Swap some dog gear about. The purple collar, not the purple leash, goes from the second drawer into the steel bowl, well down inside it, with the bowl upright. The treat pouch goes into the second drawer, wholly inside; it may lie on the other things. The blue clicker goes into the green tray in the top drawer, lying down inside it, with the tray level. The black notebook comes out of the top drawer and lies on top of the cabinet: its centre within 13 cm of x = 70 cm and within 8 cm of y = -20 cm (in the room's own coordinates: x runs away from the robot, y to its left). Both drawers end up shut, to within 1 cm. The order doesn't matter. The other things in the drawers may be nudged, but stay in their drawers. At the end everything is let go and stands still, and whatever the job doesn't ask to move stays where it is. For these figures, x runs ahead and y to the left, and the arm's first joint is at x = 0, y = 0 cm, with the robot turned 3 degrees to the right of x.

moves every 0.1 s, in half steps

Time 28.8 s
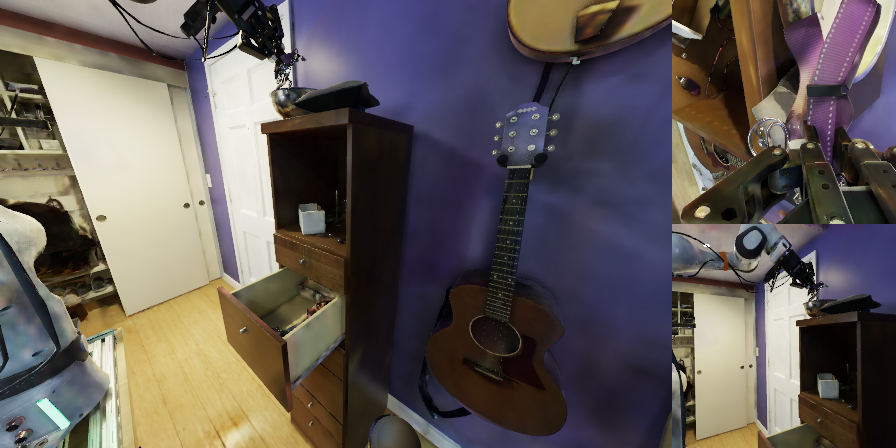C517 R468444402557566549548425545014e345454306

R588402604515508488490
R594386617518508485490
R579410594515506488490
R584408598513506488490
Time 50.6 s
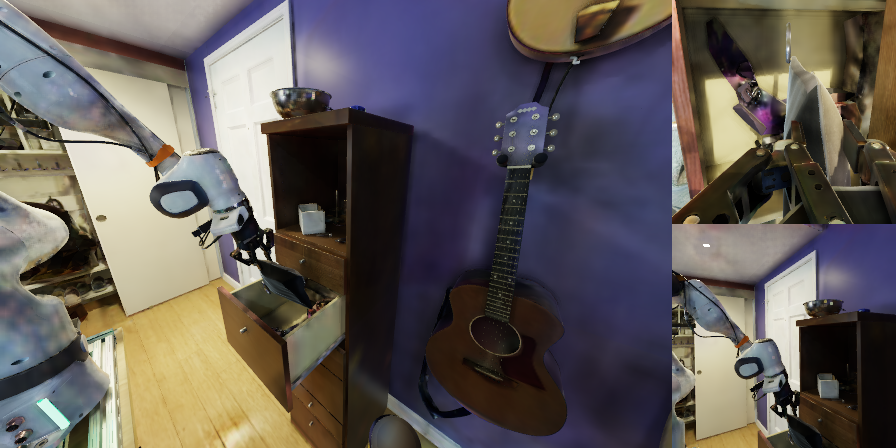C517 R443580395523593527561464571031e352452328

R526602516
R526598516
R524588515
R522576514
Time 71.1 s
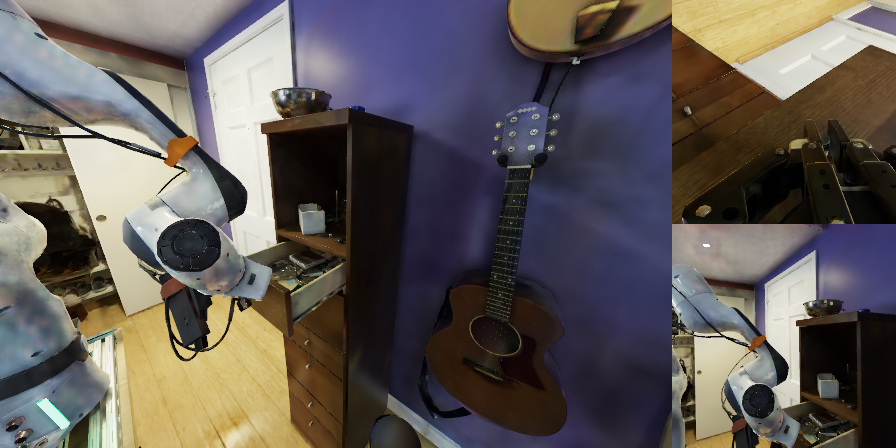C517 R433584372479568571445432549012e366452312

R483496481502500494490
R485496484502500494490
R485496484502500494490
R484496486
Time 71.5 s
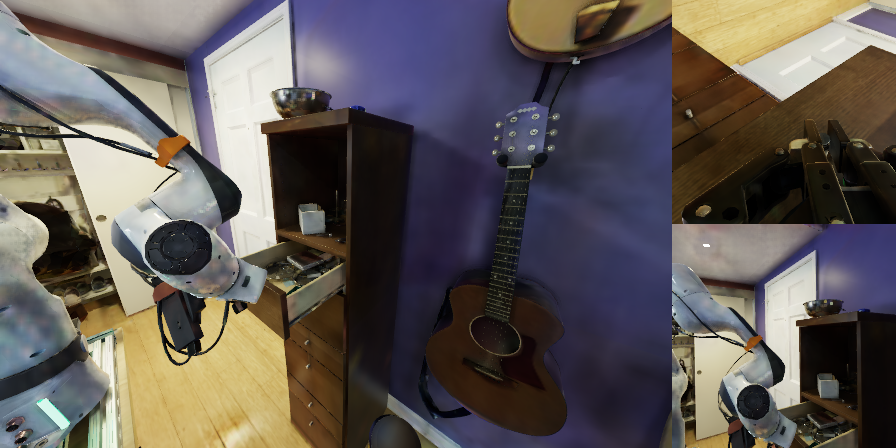C517 R431584370479568571445432549012e364452310

R489496490
R492496493e479500493
R495496496
R496496499
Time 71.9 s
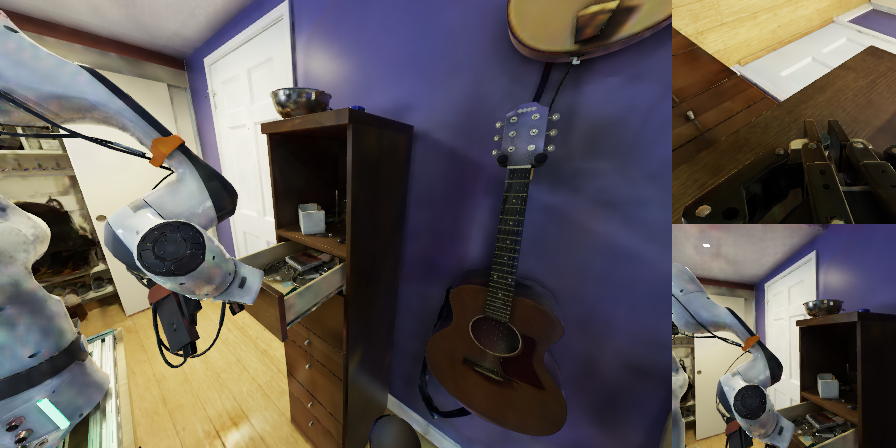C517 R430584369480568570445433549012e363452309

R496496499
R498496499
R498496499
R497496501
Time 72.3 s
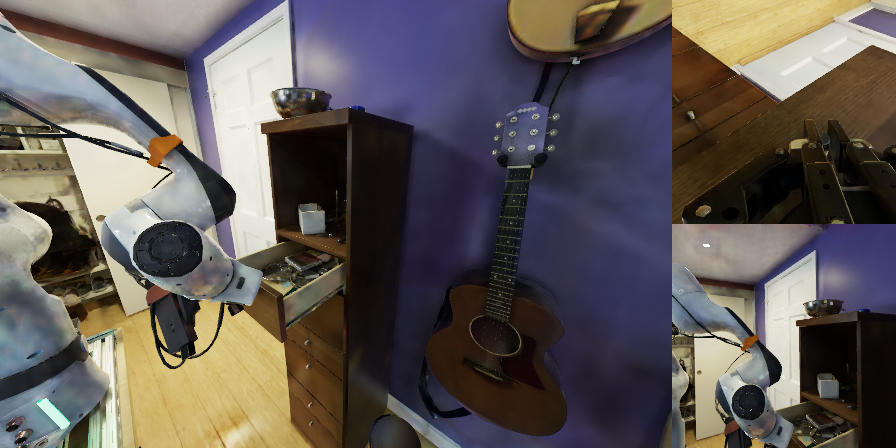C517 R430584368480568571444433549012e362452309

R499496502
R501496504
R502496505
R502496505
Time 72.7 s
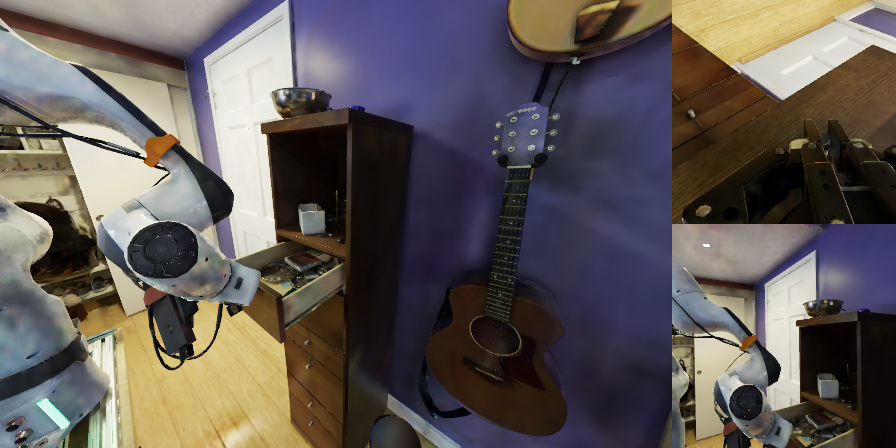C517 R430584368481568571444433549012e361452309

R502496505
R502496505
R502496505502502501529
R502496505502502501529
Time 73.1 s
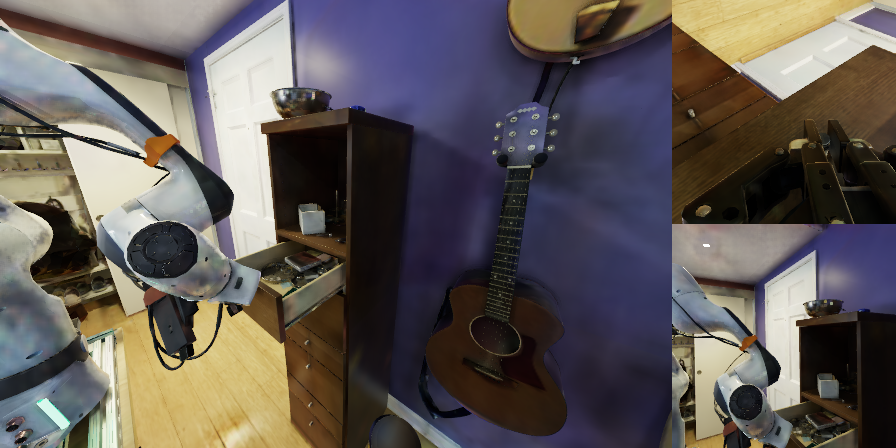C517 R430584368481568571443433548017e361452309

R502496505502502501529
R502502501499502502520
R501508496499502502511
R500512494
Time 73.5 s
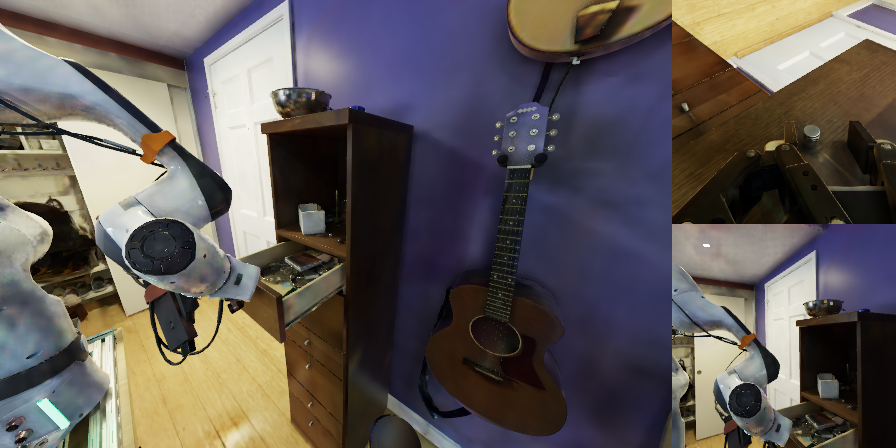C517 R430582369482567572443433547042e360452308

R500512494
R503510492
R505510493
R505510493
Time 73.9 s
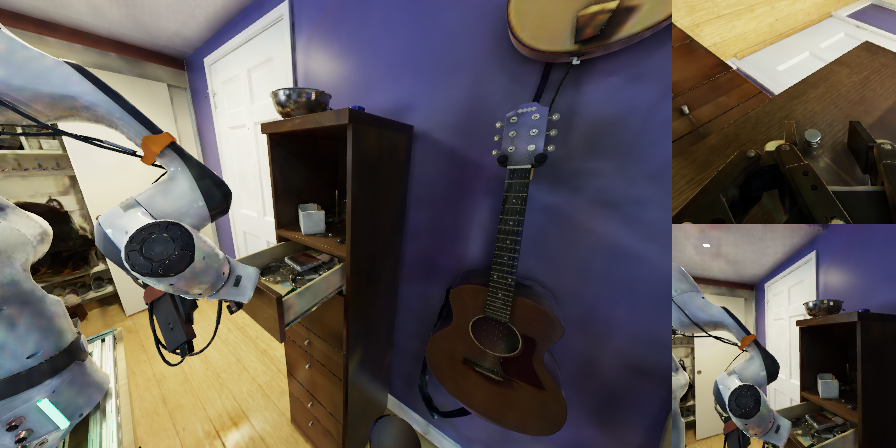C517 R429583369481567572444433548042e360452308

R506508494
R506504496
R507500498
R517474476490494505500
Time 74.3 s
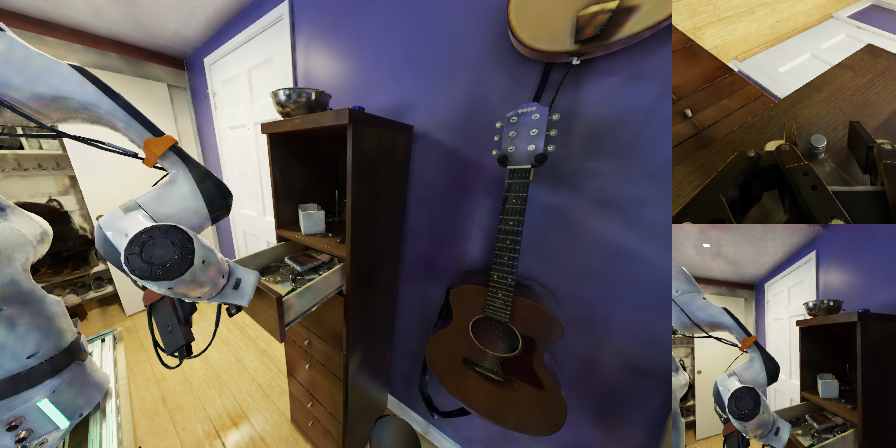C517 R429584368481567572444433548042e361452309

R525450454481490510500
R534424442470494519500
R540404442462502523500
R541396457458512523500
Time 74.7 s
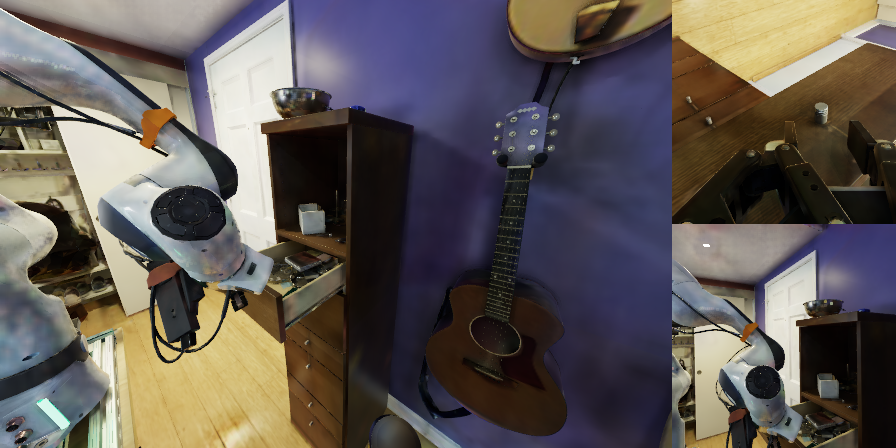C517 R436575361475574562448435556042e359452308

R539396469453518524500
R535406485454526522500
R534416495455532520500
R529436515463540514500
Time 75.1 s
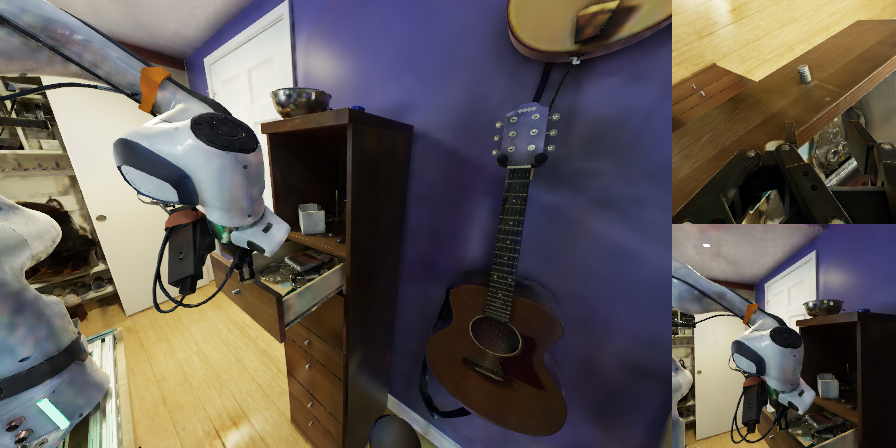C517 R444562360475582551463443574042e354452309

R526452533469546508500
R522470546477550505500
R520482556482552498500
R519486564487556495500
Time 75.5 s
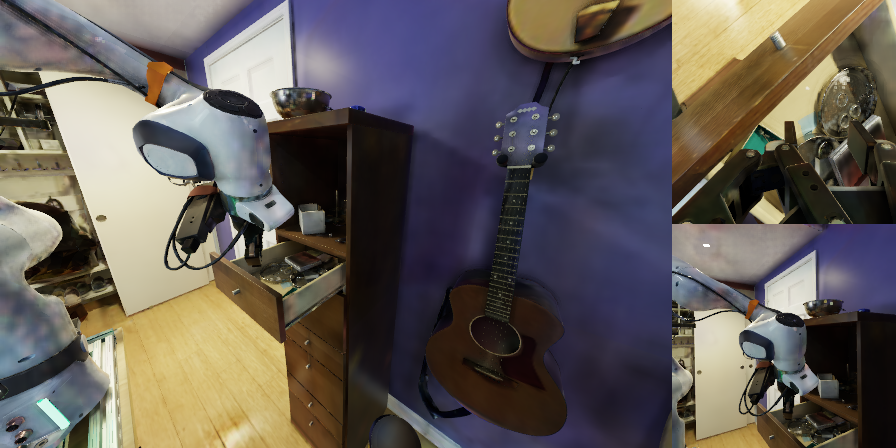C517 R449557368485587547483451586042e352452311

R517490572491558495500
R513496575496558494500
R513502577498558493500
R513512581505556493500
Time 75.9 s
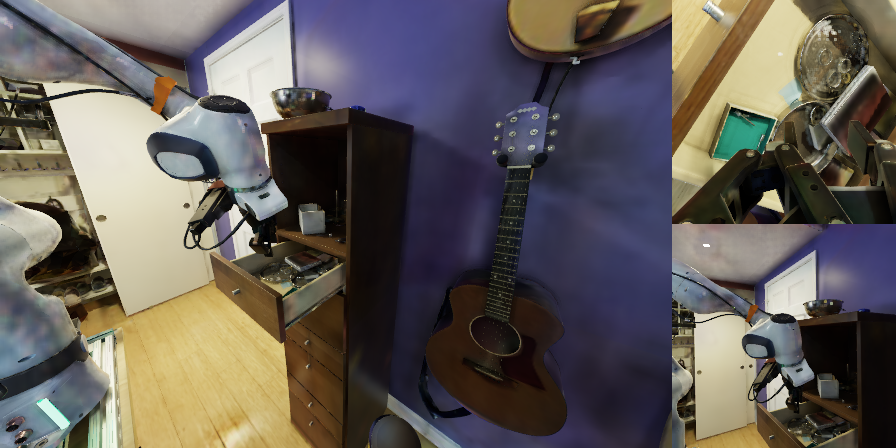C517 R455557381502588547506453588042e351452313

R513518583508556494500
R505518557506540496500
R508528554510538497500
R515536559515540495500
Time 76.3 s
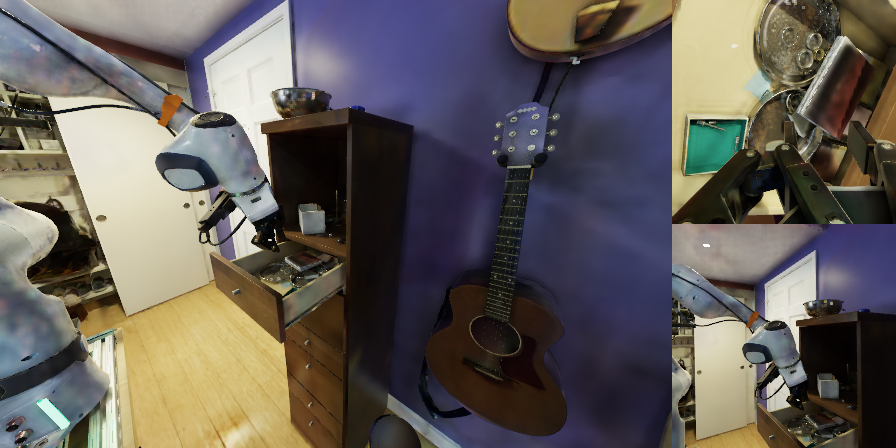C517 R457559391516585550523447582042e352451316

R512534549512532496500
R511540553512530496500
R513540553512528496500
R515536552513526494500
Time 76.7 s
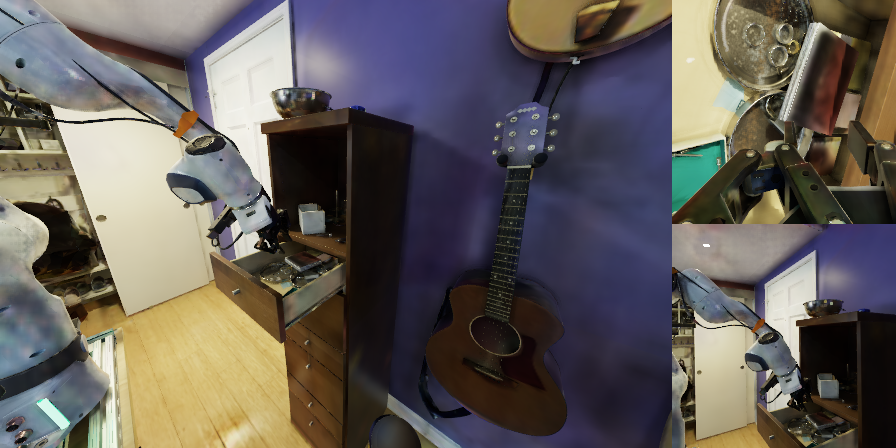C517 R459564399526580554535440572042e359451320

R512526538508518494500
R518520534508514494500
R523512532508514494500
R523510530508514494500
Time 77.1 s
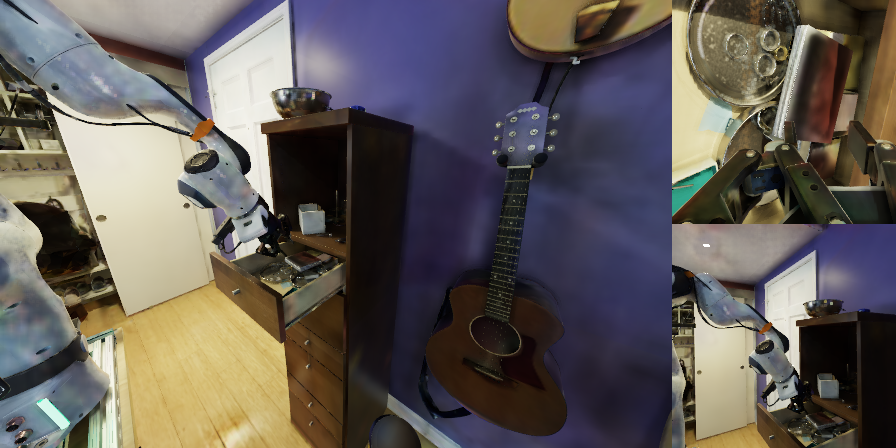C517 R460568404532577555540436566042e364451325

R521508529506512496500
R520508526504510495500
R519506524504508495500
R518506521502508494500
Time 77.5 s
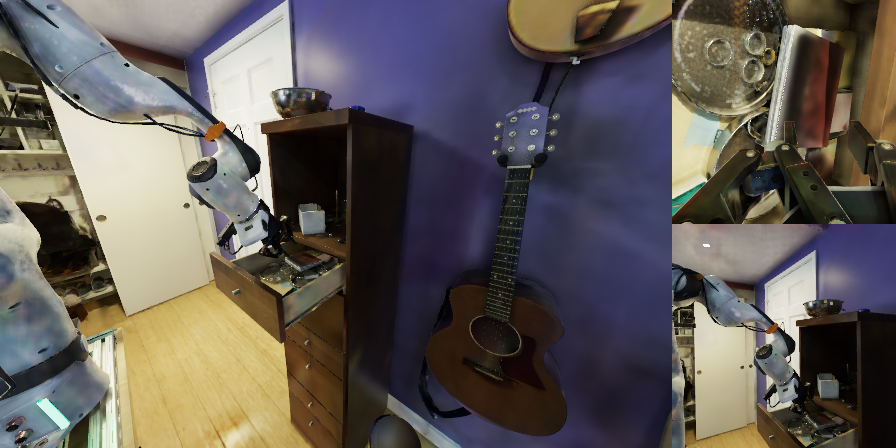C517 R461570407536575556543433561042e368452329

R516506521502508494500
R515504518501508496500
R510500514501506496500
R507498509
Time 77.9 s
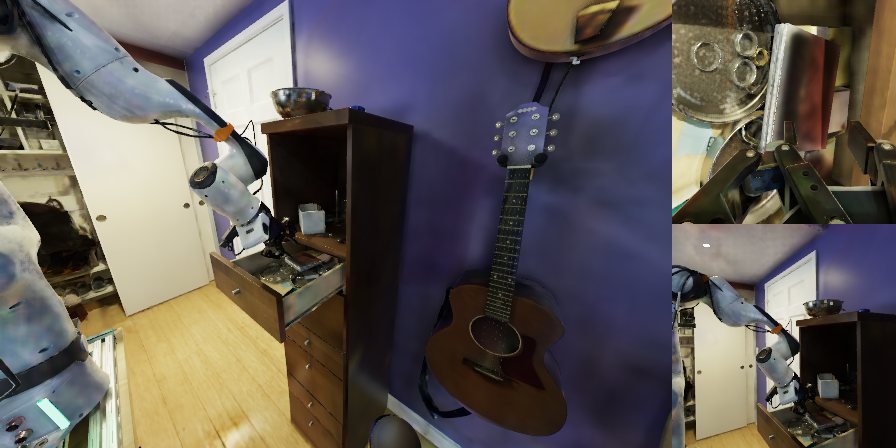C517 R463572409538573556544432558042e370452332

R506494506
R504494506
R503492503
R501494504
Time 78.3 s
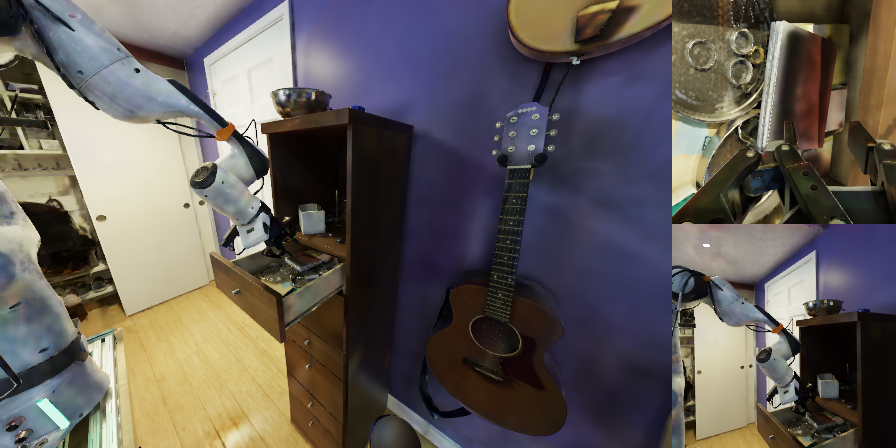C517 R463571409539573556544432558042e370452332

R499496504
hold
hold
hold
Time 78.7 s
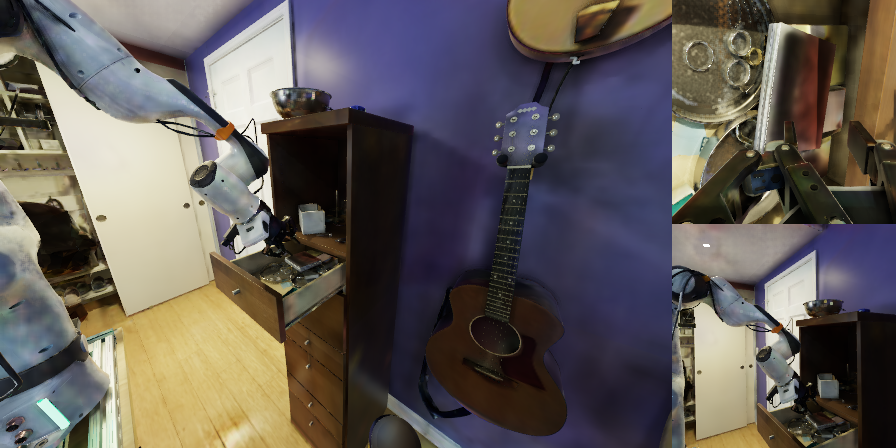C517 R463571410540573556544432558042e370452332

hold
hold
R495512502497500501514
R490522509494500504514
R485532514492498506512
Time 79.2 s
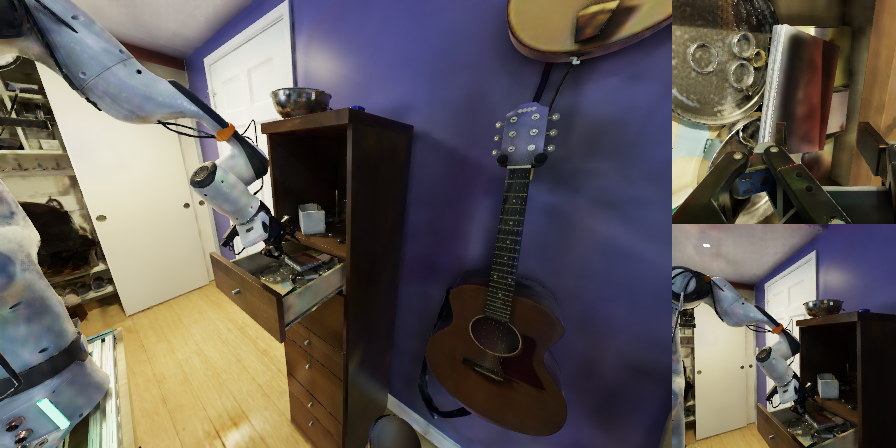C517 R462572410539574555544433559055e371453333

R482538519492500506500
R484540520491500507500
R486540521493502508500
R491538518494502506500
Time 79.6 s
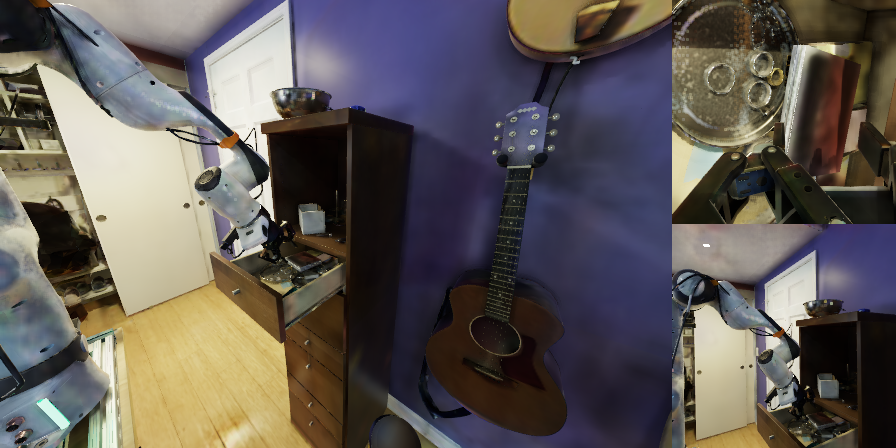C517 R459578413537577552545436563056e373454337

R494536517494502506500
R499532515496504505500
R504530512497504503500
R507526511
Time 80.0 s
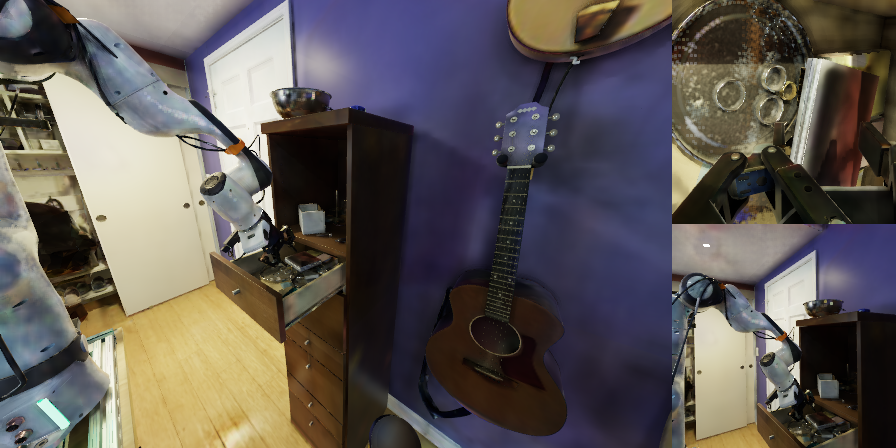C517 R458582415535579550547439564056e376455341

R509524510497502501500
R512522508
R514520509
R515518512503500499500
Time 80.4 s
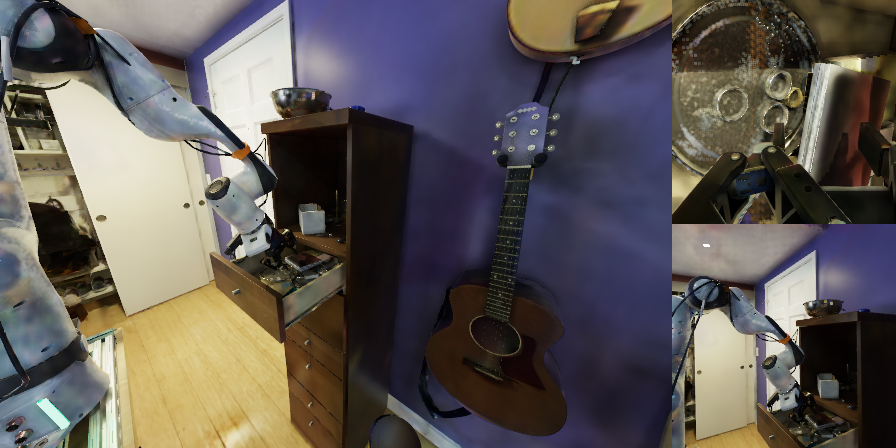C517 R459586416535580549547440564056e378456344

R515516512506500496500
R517512511508500494500
R517508511511498493500
R517504511512498491500
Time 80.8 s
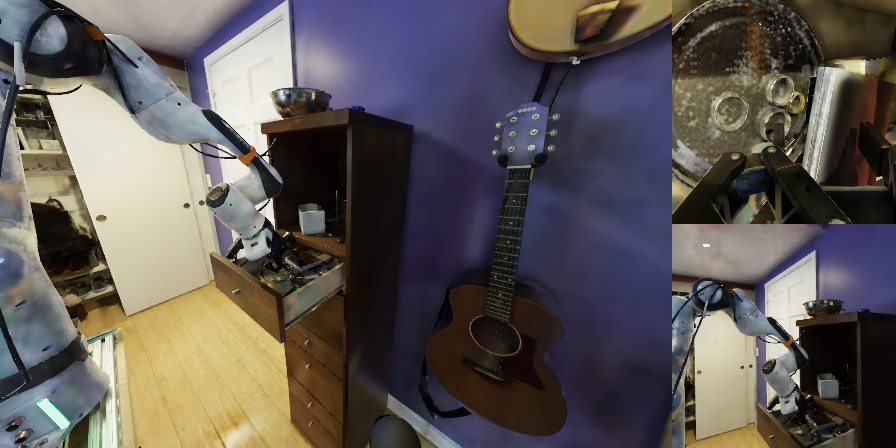C517 R459588417537578551546437562056e380457346

R516500510512498491500
R514498509512498491500
R514498507513498492500
R513498507513498492500
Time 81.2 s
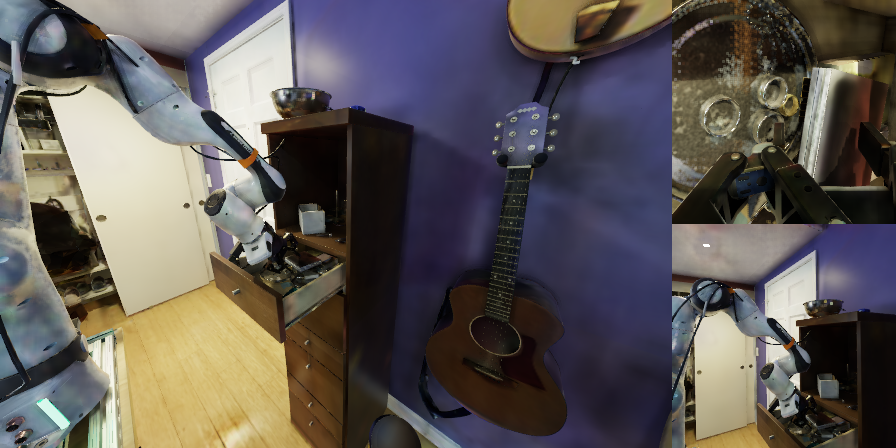C517 R461588419540574555544432559056e381458347

R511500504513500492500
R508502503512500491500
R504504499512498491500
R501504496509498493500
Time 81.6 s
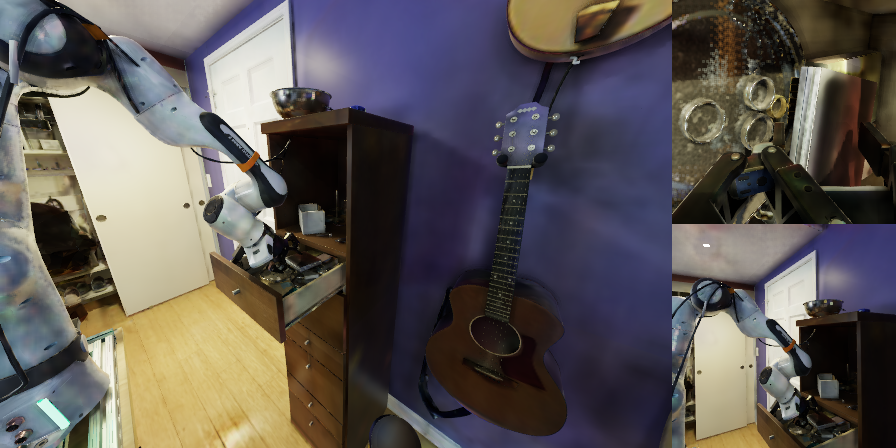C517 R463588421543569559541428555056e381458347

R498504493508498496500
R494504492
R494504492
R494504492
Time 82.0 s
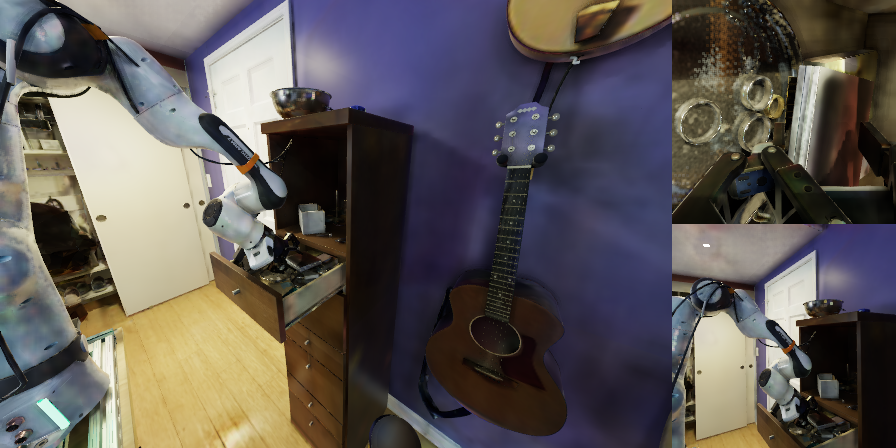C517 R463588421543567560540426554056e382458347

R493504489
R493504489
R493504491
R493504491
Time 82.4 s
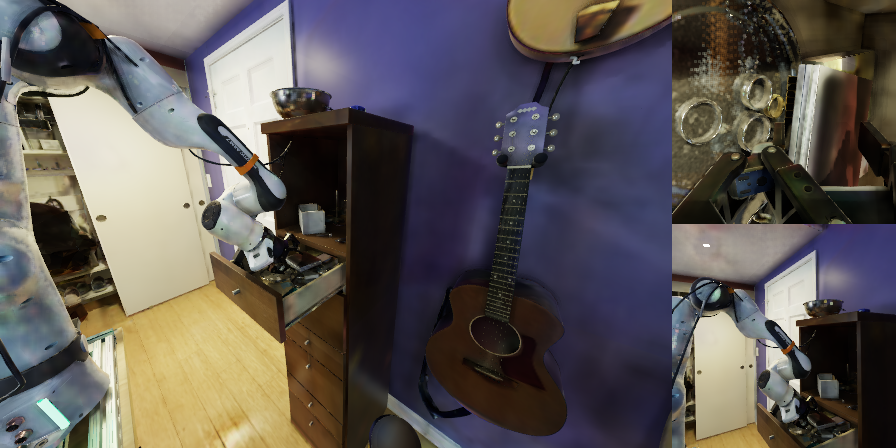C517 R463588421544566561540425553056e381458346

R493504491
R494506494
R495506496
R497504497
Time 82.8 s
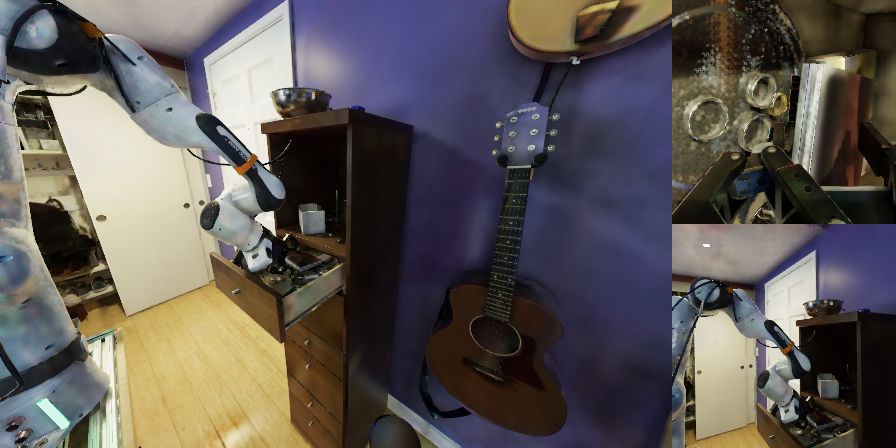C517 R462588420543566561540425553056e381458346

R497504497
R499504497
R498504499
R498504499
R498504499
R498504499
R498504499
R498504499
R498504499
R498504499497500501460
R498504499497500501460
R500502500497500501460
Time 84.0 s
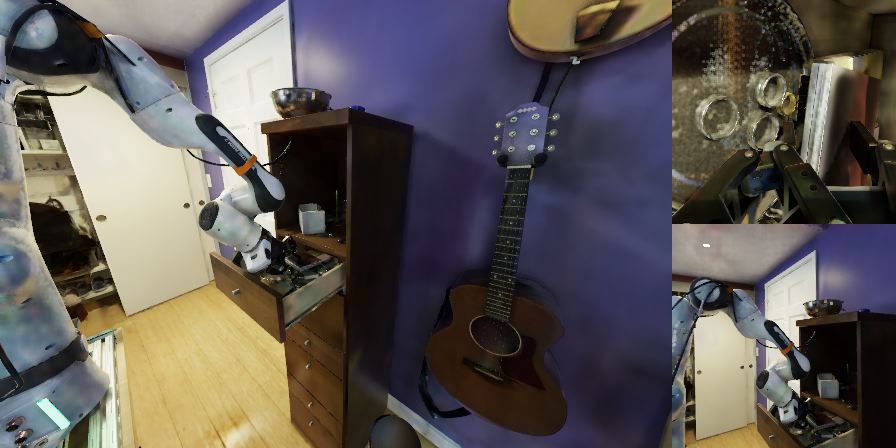C517 R462589419543567561540426554040e381458346

R504498506500500500460
R504498506500500500462
R504498506500500500463
R504498506500500500463
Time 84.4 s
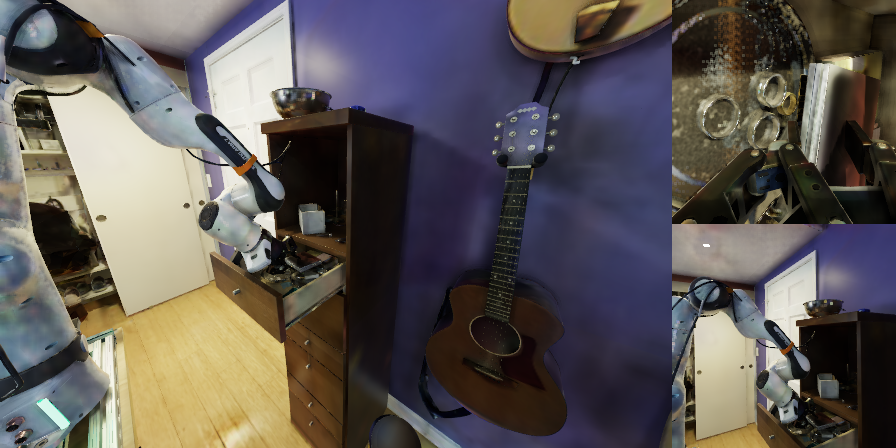C517 R462589419543567561540426554037e381457346

R504498506
R504498506
R504498506
R504498506
R502492505497500501490
R503486503494500504490
R503478503492502506490
R501474503491504507490
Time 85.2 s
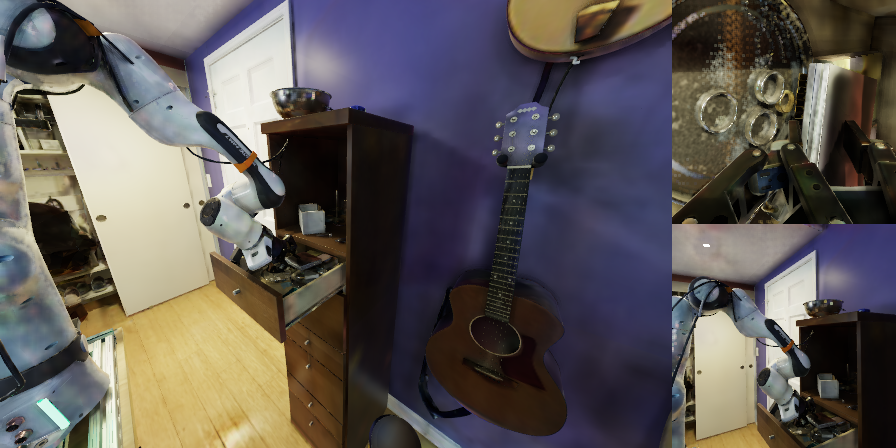C517 R462588419541569559540428557035e380457345

R503472503494504506465
R503470503496504505466
R503468503499504504467
R503466503501504503468
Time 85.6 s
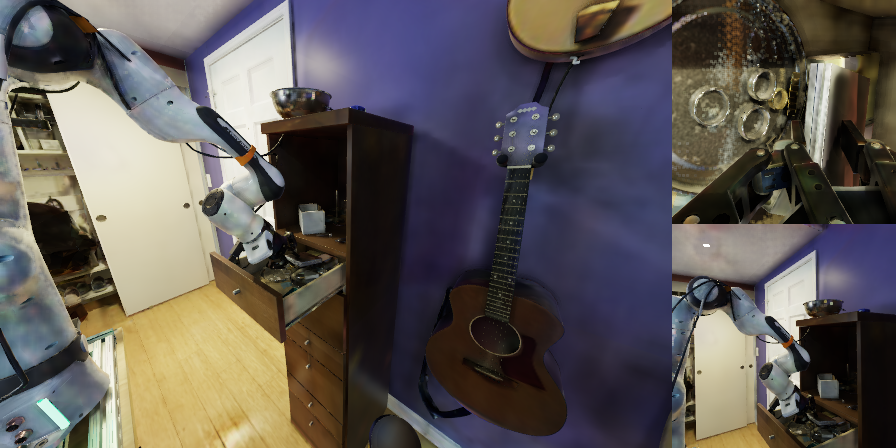C517 R461585419540572557541430559031e379457345

R503462503504504499469
R505460504507504498470
R503456503510502497471
R501452503510500495472
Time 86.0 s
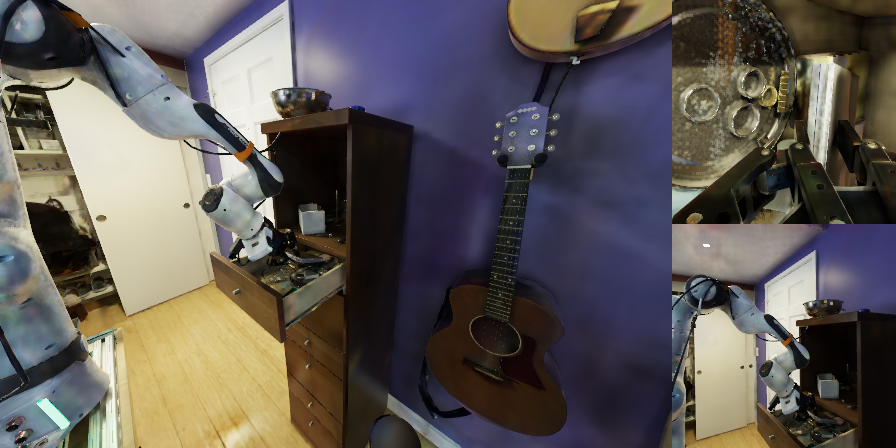C517 R462583419540571558541430558026e378456343

R497446497510498495474
R492442493510496495475
R486438485509494499476
R482434479508492501477
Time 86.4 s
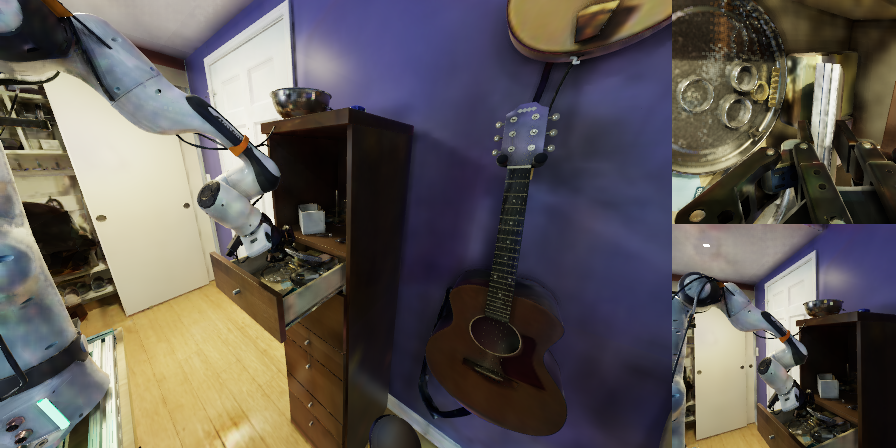C517 R461579418540570559538429559021e376455339

R475428468506490500479
R471420462506490500480
R467414456508490501481
R466410454508490501482
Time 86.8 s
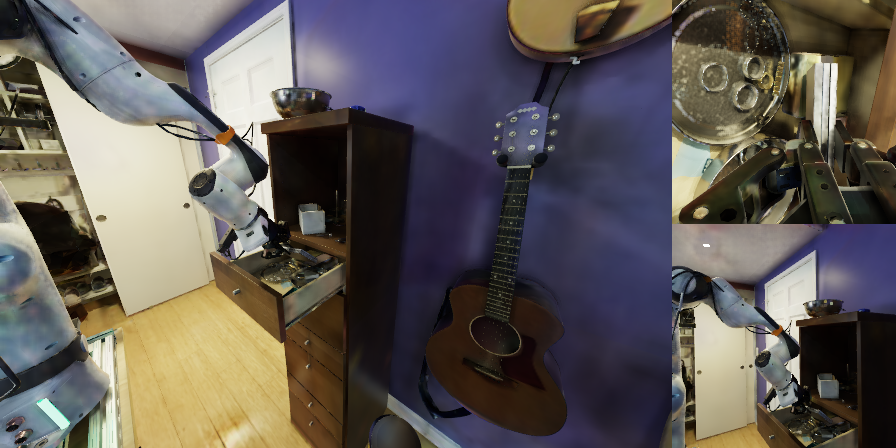C517 R458573412535572560534431563016e370452331

R474424465508494501484
R481438482511496500484
R486452497511500500484
R494464504510500501490
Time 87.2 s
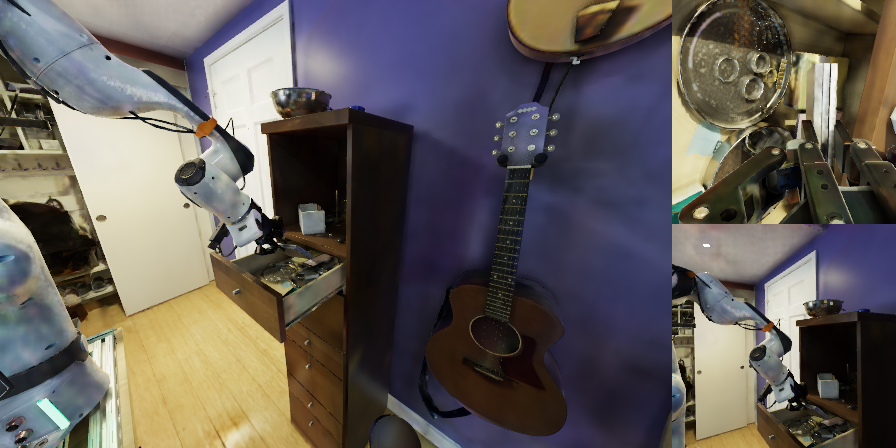C517 R455568408533572561533431564016e365451323

R499468508510502501490
R503468510510502501490
R501470509509502499490
R502476507507500498490
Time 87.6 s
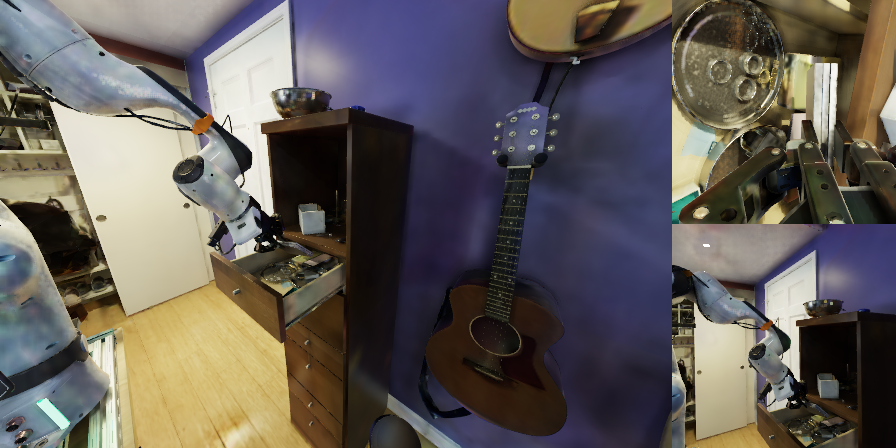C517 R455565408533571562533429562016e364451321

R501486504
R499496502
hold
R498506499
